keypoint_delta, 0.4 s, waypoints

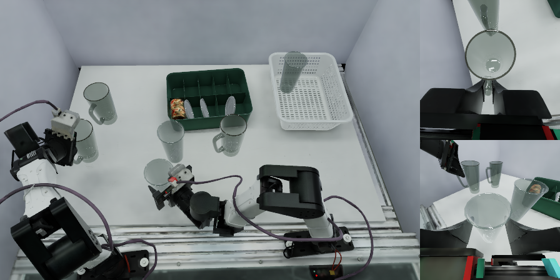R -140 805 375, -70 -2 71, 71 1 70, 79. L -420 786 466, 9 62 78, 95 17 -24, 13. Camera 928, 0 84 54, 100 -1 0

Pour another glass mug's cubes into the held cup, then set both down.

R500501500503501503497500497 L504520499509500494533510488
